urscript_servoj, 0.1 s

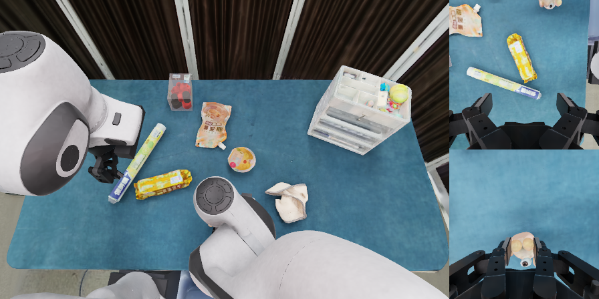R joints 20 0 28 -160 -3 160 96, 255 32 82, 2 -1 -100, -100 1 -2, 29. L joints 0 -41 0 -153 1 112 44, 330 255 325, 1 1 -100, -100 -1 -1, 85. Camera 162 7 861, 36 4 -93, 12 -99 0
servoj([0.3539, -0.0085, 0.4828, -2.7910, -0.0468, 2.7843, 1.6760]) # right
rq_move(168) # right
servoj([0.0084, -0.7237, -0.0019, -2.6664, 0.0127, 1.9511, 0.7727]) # left
rq_move(0) # left

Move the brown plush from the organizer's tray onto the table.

servoj([0.3388, 0.0840, 0.4659, -2.7454, -0.1098, 2.8176, 1.7296]) # right
rq_move(255) # right
